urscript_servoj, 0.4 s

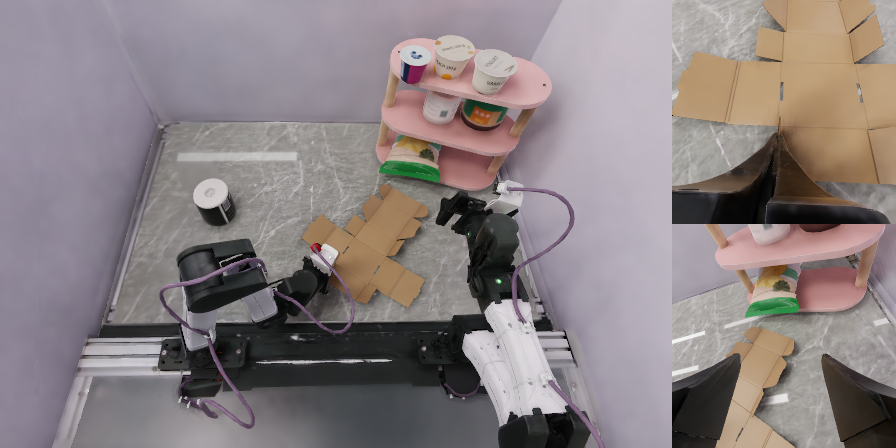R joints 2 33 26 -3 8 16, 282 -306 238, 98 -9 -16, -13 -96 -24, 87. L joints -67 109 20 69 -30 -9, 220 1 38, 79 -55 -29, -57 -82 0, 1. Camera -187 17 949, 51 -3 -86, -2 -100 3
servoj([0.0350, 0.5744, 0.4539, -0.0536, 0.1318, 0.2857]) # right
rq_move(0) # right
servoj([-1.1636, 1.8992, 0.3515, 1.2122, -0.5210, -0.1544]) # left
rq_move(252) # left

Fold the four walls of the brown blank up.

servoj([0.1308, 0.5647, 0.4131, -0.0544, -0.0177, 0.1693]) # right
rq_move(45) # right
servoj([-1.2468, 1.8641, 0.3159, 1.1494, -0.7158, -0.2450]) # left
rq_move(255) # left
